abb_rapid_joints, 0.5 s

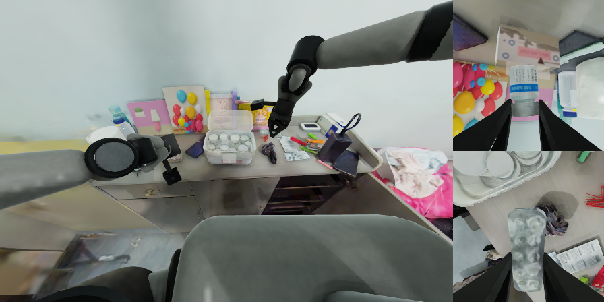R joints -100 39 -87 -95 58 61 -45, 463 -116 140, -1 10 -100, 90 -43 -5, 28. L joints -102 92 -116 -136 -68 7 -56, 383 293 132, 63 37 -68, -51 86 0, 26. Torso joints 700. Base. Camera 67 61 452, 69 2 -72, 0 -100 -2
T_ROB_R: MoveAbsJ [-99.9,38.6,-87.0,-94.5,57.6,61.1,-44.9], vmax, fine, tool0;
T_ROB_R: g_MoveTo 28.0;
T_ROB_L: MoveAbsJ [-102.5,91.6,-115.6,-136.4,-67.7,6.8,-55.6], vmax, fine, tool0;
T_ROB_L: g_MoveTo 26.4;
Set_torso [700.2];
Set_base [0.0,0.0,0.0];

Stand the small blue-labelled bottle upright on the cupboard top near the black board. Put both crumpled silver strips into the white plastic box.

T_ROB_R: MoveAbsJ [-101.6,27.1,-86.2,-96.6,47.8,56.5,-51.2], vmax, fine, tool0;
T_ROB_R: g_MoveTo 22.6;
T_ROB_L: MoveAbsJ [-89.9,81.5,-121.2,-130.5,-74.9,22.9,-52.9], vmax, fine, tool0;
T_ROB_L: g_MoveTo 22.0;
